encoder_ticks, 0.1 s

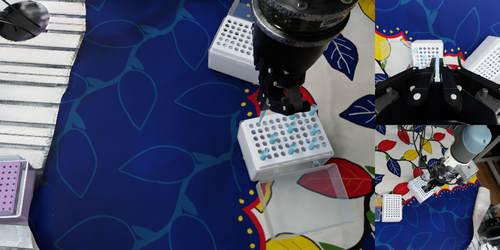R joints -15 -72 81 -98 -90 -30, 618 -47 133, -1 0 -100, 29 -96 0, 9. Camera 706 218 564, 3 -45 -89, -100 -7 0
1882,1230,2965,937,1025,1708,9

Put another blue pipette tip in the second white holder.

1882,1227,2965,936,1025,1707,0
